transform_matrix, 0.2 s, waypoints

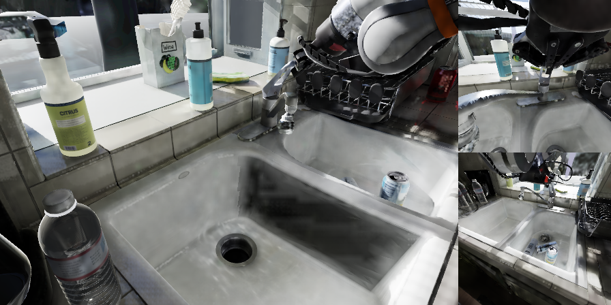R 714 -142 195, 69 -14 -71, -20 -98 0, 0. Camera 341 499 401, 58 -62 -52, -73 -69 0
matrix: 0.695 -0.204 0.689 0.714 -0.144 -0.979 -0.144 -0.142 0.704 0.001 -0.710 0.195; gripper: 0.000

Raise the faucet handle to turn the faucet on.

matrix: 0.701 -0.192 0.687 0.696 -0.141 -0.981 -0.131 -0.140 0.699 -0.005 -0.715 0.206; gripper: 0.040
